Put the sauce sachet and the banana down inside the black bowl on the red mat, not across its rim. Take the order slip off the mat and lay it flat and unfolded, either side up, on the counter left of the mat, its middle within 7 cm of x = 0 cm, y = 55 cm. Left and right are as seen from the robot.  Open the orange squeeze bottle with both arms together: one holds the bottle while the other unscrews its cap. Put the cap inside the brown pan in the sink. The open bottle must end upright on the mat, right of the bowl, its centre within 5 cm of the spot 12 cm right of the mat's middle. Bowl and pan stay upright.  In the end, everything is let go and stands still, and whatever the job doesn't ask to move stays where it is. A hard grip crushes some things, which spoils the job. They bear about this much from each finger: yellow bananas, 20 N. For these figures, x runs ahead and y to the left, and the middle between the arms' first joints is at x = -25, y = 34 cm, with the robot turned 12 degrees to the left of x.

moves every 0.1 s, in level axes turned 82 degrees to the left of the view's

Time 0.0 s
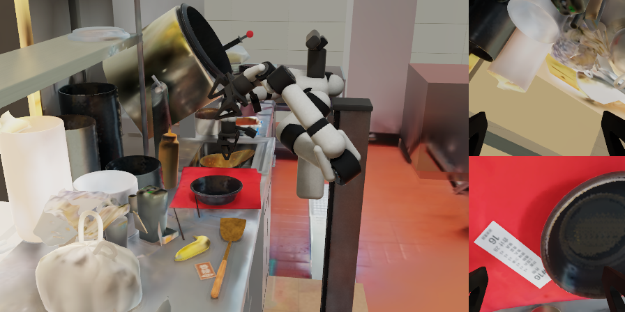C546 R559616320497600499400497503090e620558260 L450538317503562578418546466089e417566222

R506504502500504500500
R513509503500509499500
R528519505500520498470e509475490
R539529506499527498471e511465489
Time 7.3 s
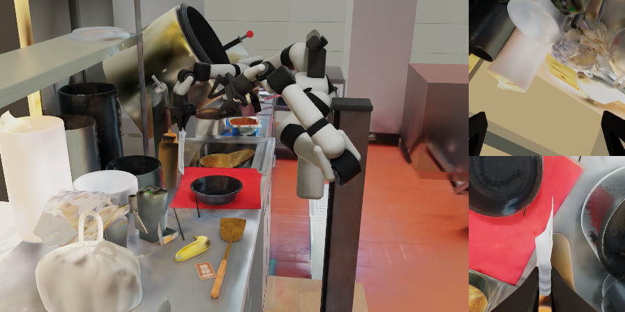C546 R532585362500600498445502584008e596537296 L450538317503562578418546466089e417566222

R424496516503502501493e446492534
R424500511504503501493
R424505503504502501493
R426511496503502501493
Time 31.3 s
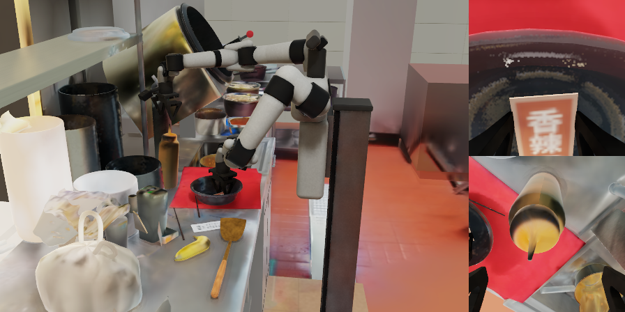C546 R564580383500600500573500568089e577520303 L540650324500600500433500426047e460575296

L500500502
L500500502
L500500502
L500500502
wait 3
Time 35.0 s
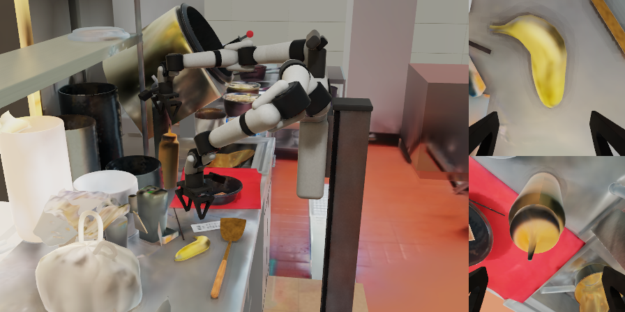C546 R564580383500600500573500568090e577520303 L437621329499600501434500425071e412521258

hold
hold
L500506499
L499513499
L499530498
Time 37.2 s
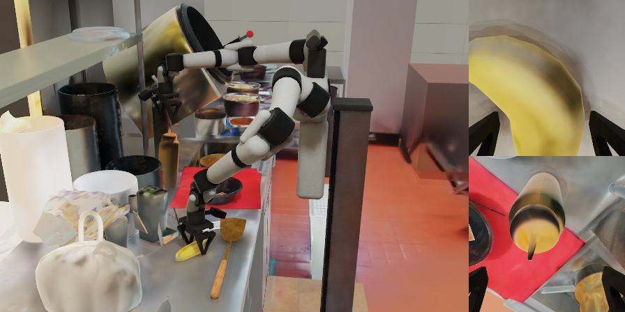C546 R564580383500600500573500568090e577520303 L437651328500600500435500424068e413539267

L500500499500500500494
L501500499500500500494
L501500499500500500494
L501500499500500500494
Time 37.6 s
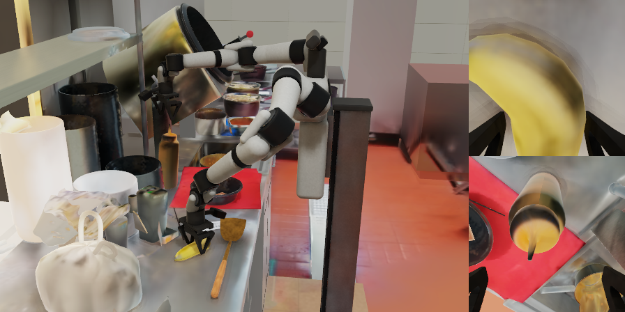C546 R564580383500600500573500568090e577520303 L437651328500600500435500424059e413539267

L500500499500500500494
L500500500500500500494
L501500500500500500494
L501500499500500500494
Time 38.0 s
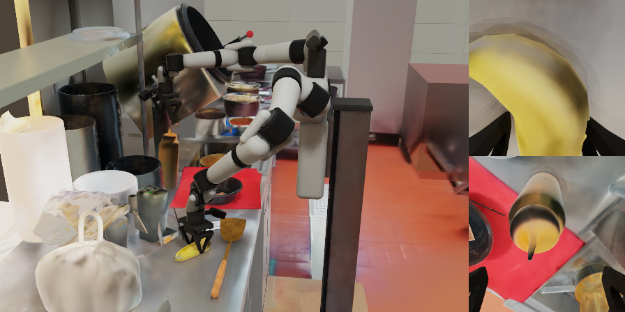C546 R564580383500600500573500568090e577520303 L437651328500600501436500424051e413539267

L501500499500500500494
L501499500500500499494
L501500500500500499494
L500500500500500500494
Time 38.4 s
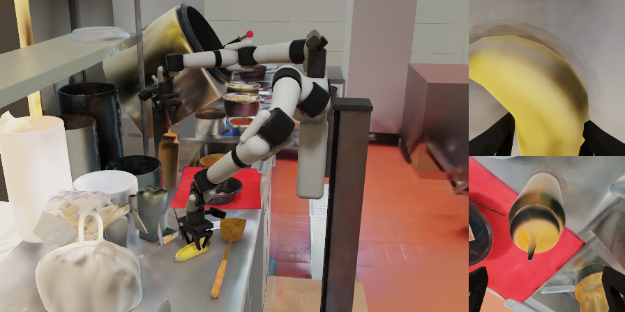C546 R564580383500600500573500568090e577520303 L437651328500600501436501424046e413539267

L500500500500500500495
L500500500500500500495
L500500500500500500507
hold
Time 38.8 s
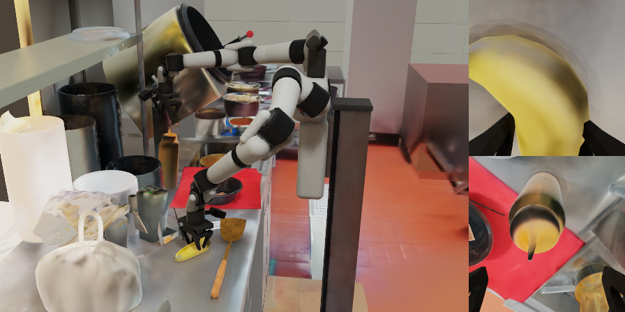C546 R564580383500600500573500568090e577520303 L437651328500600501436501424046e413539267

hold
hold
L500493500
L500485500
L507472496500504500500
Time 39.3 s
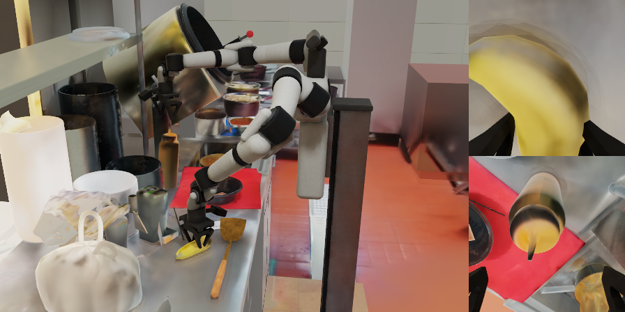C546 R564580383500600500573500568090e577520303 L438648327500600501434501424046e413537266

L514462493500508500500
L532460485500512500500
L543463479500514501500
L553470476500515501500
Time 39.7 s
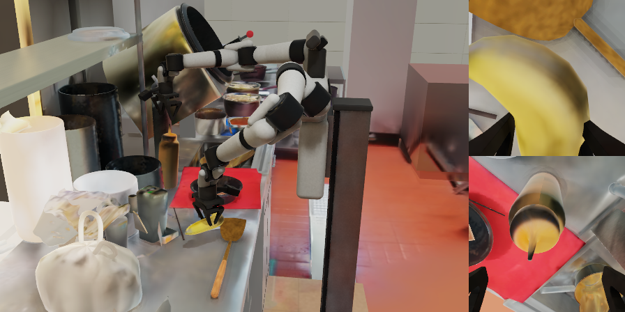C546 R564580383500600500573500568090e577520303 L453634319501600499423500437046e412529262

L554473480501515501500
L557478485502515501500
L560482488501515501500
L565486493501516500500
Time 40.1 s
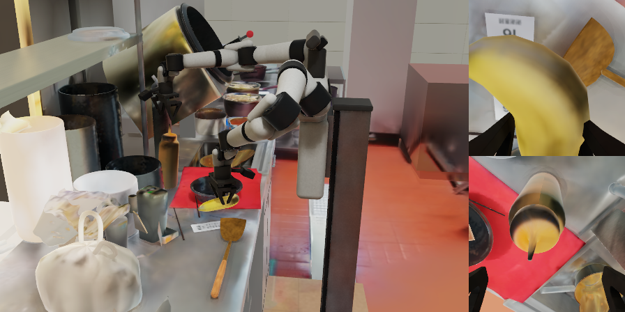C546 R564580383500600500573500568090e577520303 L476627312500600499411500454046e414530266

L568488497501516500500
L568491504501516500500
L571493508501516499500
L569498516501516499500e538529550
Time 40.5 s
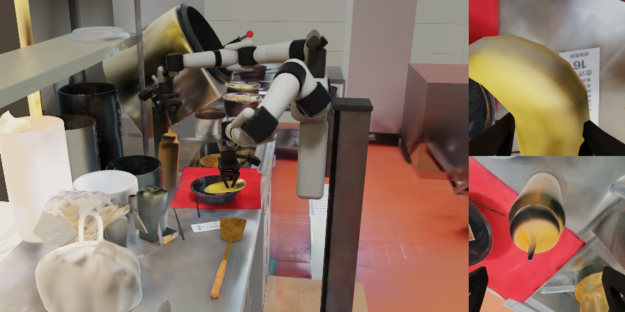C546 R564580383500600500573500568090e577520303 L502624313500600499404500474046e422542281

L567501522501515500500e546527549
L565506525501516500500
L566510524500516499500
L552522522500514499500
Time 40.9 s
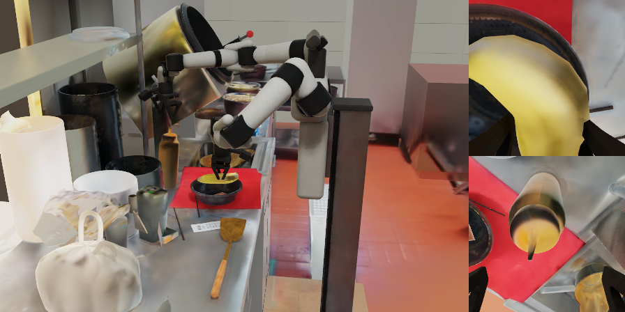C546 R564580383500600500573500568090e577520303 L526628323500600500400500494046e441553297

L541532515500514500500
L523535507500508500500e530517510
L509533503e517512503
L503526499
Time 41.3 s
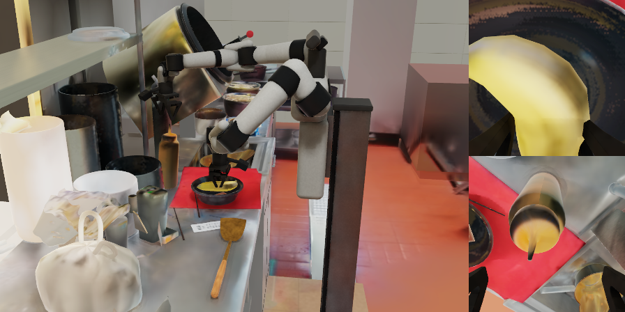C546 R564580383500600500573500568090e577520303 L534641326500600500400500503046e452560301

L499523502
L502512500
L501505500
hold
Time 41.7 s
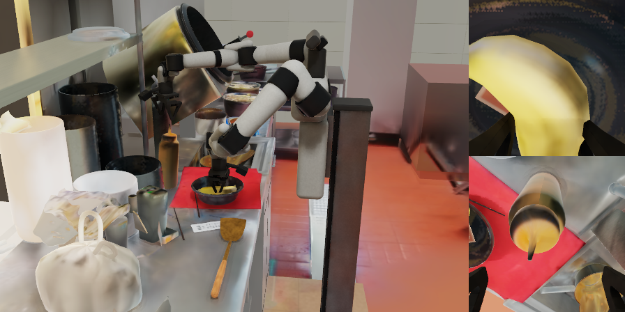C546 R564580383500600500573500568090e577520303 L534645326500600500400500503046e453562301

hold
hold
R498507497 L499501501501501500514
R496514493 L499501500500501500514
R496530492 L499501500500500500510
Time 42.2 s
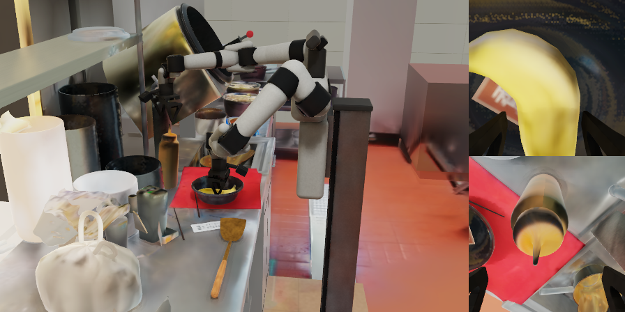C546 R562582382501600502572498569090e578522303 L534645326501600500400500504058e453562301

R499544491
R501545493 L500495500
R501540495e502521503 L500490500
R501528499e499513502 L500480500
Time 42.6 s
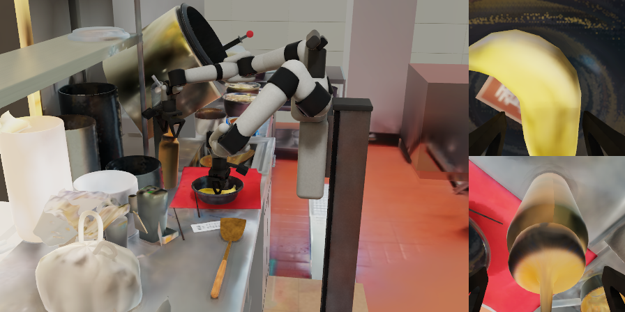C546 R562598380500600500573500569090e581531304 L534643326501600500400501504059e453561301

R501520500 L499472500
R500512501500499500460 L502471501506504497500
R499507500500499500460 L505473502512507494500
R500501501500500500469 L512476499517511491506
